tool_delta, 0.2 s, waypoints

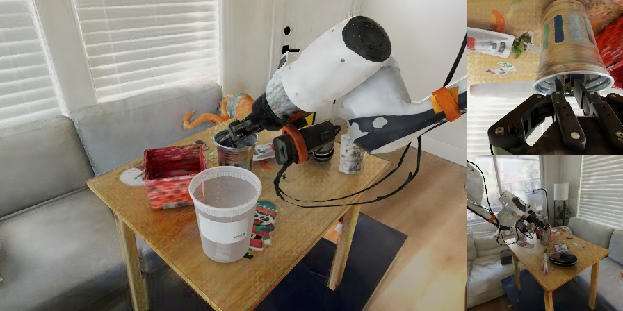R 11 308 589, -47 69 55, -77 -2 -63, 22. Camera 435, 0 52 85, 100 0 0

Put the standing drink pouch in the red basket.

R501499497500500500501
